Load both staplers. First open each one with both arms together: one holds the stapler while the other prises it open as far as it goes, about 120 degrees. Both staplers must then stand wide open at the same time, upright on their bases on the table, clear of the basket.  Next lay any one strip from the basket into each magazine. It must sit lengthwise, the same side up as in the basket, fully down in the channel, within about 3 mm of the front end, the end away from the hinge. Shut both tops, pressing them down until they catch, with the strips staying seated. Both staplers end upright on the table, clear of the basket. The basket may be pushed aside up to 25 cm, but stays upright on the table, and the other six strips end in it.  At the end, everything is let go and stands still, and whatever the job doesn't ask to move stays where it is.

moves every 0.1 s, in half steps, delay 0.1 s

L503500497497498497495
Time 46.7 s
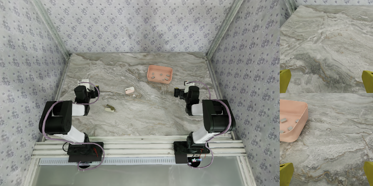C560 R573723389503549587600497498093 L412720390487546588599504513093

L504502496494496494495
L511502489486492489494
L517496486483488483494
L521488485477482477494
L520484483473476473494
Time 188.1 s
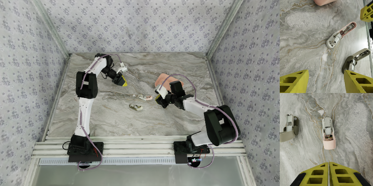C560 R524720366436567539556504583000 L476719394576556467509441420045

R483534514530488519500 L527516479534540492500
R486542511524490513500 L527516479535540493500
R489536511523492511500 L526516480535540493500
R489510514525492511500 L526516480537540492500
R490498513525492511500 L526514483538540493500
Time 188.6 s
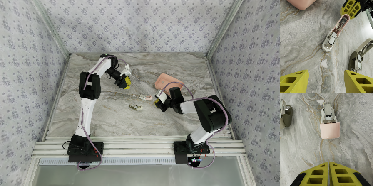C560 R523733367434564539554504584000 L482720390572559462486460410045

R491484508523494511500 L526514486540538492500
R491480506520494511500 L527514487541538490500
R494478500517494509500 L527512487542540492500
R494482497514494509500 L526510486542540492500
R496486493510494507500 L527514485540536492500
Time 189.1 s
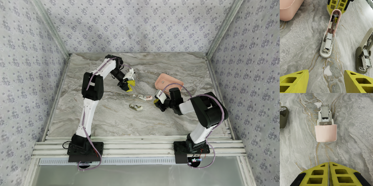C560 R523733369433560543554500584000 L487722388567563460463481409045

R496486493510494507500 L527518485535532493500
R497486497510494507500 L520510489528522494500
R497484503510496504500 L518504496524516496500
R497484506508496503500 L516498499518510496500
R496490504507498501500 L514496500517508497500
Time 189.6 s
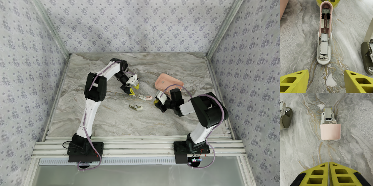C560 R522732368430557543552499586000 L491728385563565458451492413045

R497492503 L516496499514506497500
R499494501 L513492499514506497500
L513492499513504499500
L513492499511502497500
L511490497510502499500
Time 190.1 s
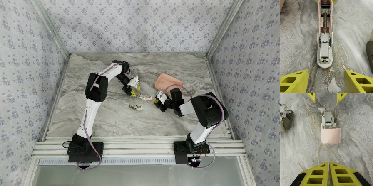C560 R522732368429556543551498586000 L493732384563566458449495414045

L510484501510502499500
L508478503510500499500
L506476503508500500500
L506476503508500500500
R503504500 L506474503507500499500
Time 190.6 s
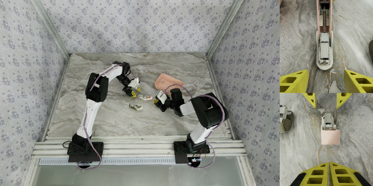C560 R522731368429556544551498586000 L494733383563566459448496415045

R503504500 L504474501507500499500
L504478501
L503486500
hold
L499506499
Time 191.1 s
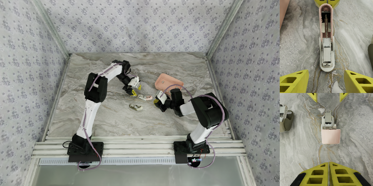C560 R522731368429556544551498586000 L494729384564567461448500415045

L497506500
L497506500
L499504499
L499504499
L497504500
L499504501
hold
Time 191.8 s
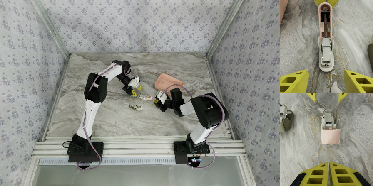C560 R522731368430556544551498586000 L494729384563567461448500415045

hold
R500490500497500500522 L490502507499498501500
R500480500497500500522 L482500513500496500500
R500450500497500500514 L459496524499488501500
R499424501 L436494535499482501500
R497434503 L442494532499484501500
R496438504494500497500 L436486538503482500500
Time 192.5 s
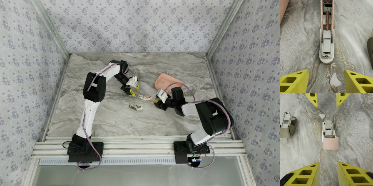C560 R522721369429553546552495586022 L487730387565567464454497411045

R497450497487500493500 L438478536504484499500
R497446497487500493500 L433474538504482499500
R491444503489500489500 L426472545504480499500
R486458500485500484500 L419472546503478500500
R484472499480500480500 L422472543503480500500
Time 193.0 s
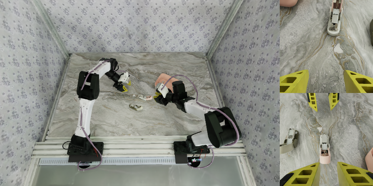C560 R521711370431557545552496585022 L474729395569567474466498406045

R482486501476500473500 L423468542503480500500
R479496507473500464500 L426464542503480500500
R484508504476500470500 L448468529501486499500
R487522501472502463500 L462472521500490500500
R489530497468504459500 L473478513499494499500
